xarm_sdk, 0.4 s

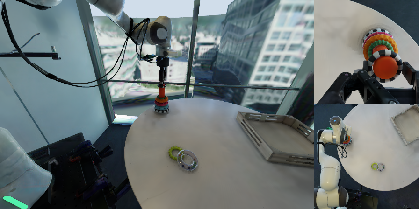R 684 95 190, -5 -1 -100, 75 65 -5, 60. Camera 212 -430 424, 56 68 -47, 77 -64 -1
arm.set_servo_cartesian([683.8, 94.9, 190.2, -177.4, -1.3, 130.9])
arm.set_gripper_position(585)

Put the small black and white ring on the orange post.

arm.set_servo_cartesian([683.3, 96.9, 190.0, -177.6, -1.7, 130.6])
arm.set_gripper_position(200)
